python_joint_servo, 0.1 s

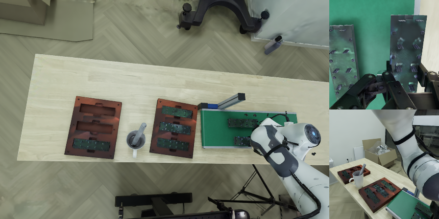R joints -34 38 -5 -108 4 145 -128, 482 -394 102, -3 0 -100, -100 6 3, 40. Camera 454 204 1004, 20 -18 -96, -3 -98 18
arm.servo_j([-0.591, 0.663, -0.091, -1.890, 0.072, 2.537, -2.233])
arm.gripper.move(0.040)

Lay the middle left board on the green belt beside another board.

arm.servo_j([-0.603, 0.707, -0.071, -1.828, 0.081, 2.539, -2.260])
arm.gripper.move(0.000)
